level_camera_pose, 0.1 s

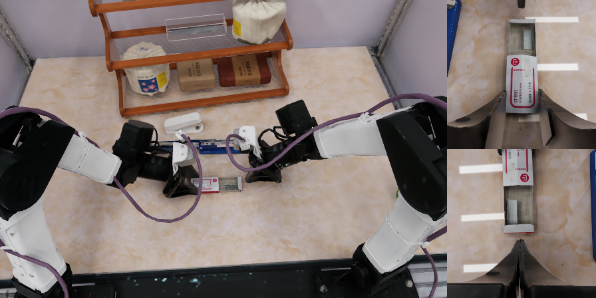R 59 710 392, -80 60 -2, 0 3 100, 0. L -65 724 386, 91 40 4, 5 -2 -100, 38. Camera 745, 0 83 56, 100 0 0
R515678348420560498500503600000 L484681346591540504505498400038

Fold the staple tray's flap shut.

R516675347418557496496503600000 L484677347591541504506498400036
